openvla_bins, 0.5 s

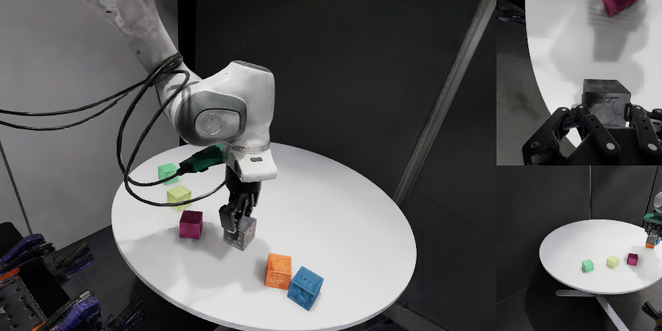R -20 141 591, -9 89 46, 47 -37 80, 49. Camera 517, 11 -88 -45

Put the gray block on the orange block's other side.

141 131 134 126 138 132 26
